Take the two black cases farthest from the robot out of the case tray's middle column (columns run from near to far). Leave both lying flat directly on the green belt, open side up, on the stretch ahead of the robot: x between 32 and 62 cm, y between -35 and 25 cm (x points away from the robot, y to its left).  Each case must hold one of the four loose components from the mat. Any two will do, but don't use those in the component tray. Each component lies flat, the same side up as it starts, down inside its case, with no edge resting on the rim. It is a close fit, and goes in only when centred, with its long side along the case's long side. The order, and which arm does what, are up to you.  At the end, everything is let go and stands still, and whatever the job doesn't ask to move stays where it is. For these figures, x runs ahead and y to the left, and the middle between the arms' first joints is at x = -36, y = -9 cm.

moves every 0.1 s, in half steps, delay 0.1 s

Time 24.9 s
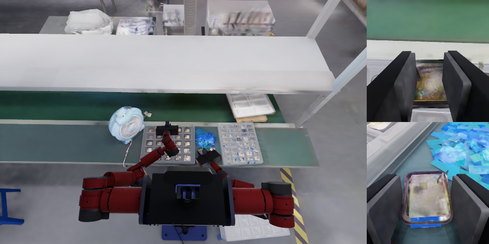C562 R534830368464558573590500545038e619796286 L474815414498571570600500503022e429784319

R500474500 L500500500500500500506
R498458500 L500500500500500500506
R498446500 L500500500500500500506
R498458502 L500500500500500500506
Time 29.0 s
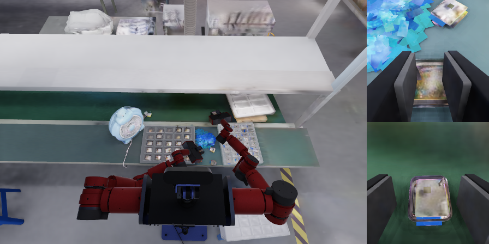C562 R566827448482558579598500522051e600772329 L536829369563571532545500411022e438788306

R509456474
R511466479
R507480486e513514489
R502492494e498510492
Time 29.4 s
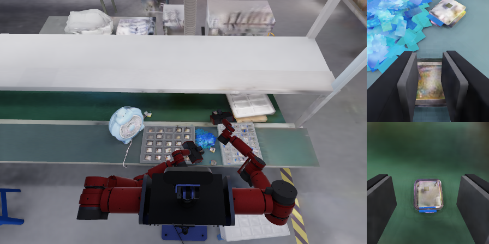C562 R567819444482558579598500522051e609775327 L536830369563571532545500411020e438788305

R496500498
hold
hold
R499498490496500500500 L500490500
R497496480492502498500 L500478500
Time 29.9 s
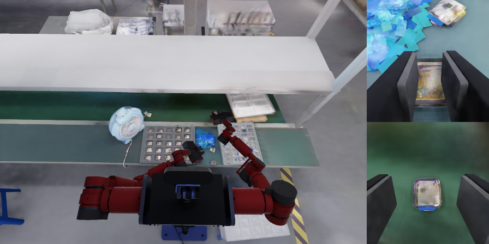C562 R567819443482559579598500522051e609776326 L536829369563571531545500411020e439788305

R494488460486506497500 L500458502
R489482439480510499500 L500444502
R485480417472514498500 L477448509502500498507
R482482399466516498500 L453458515502500498507
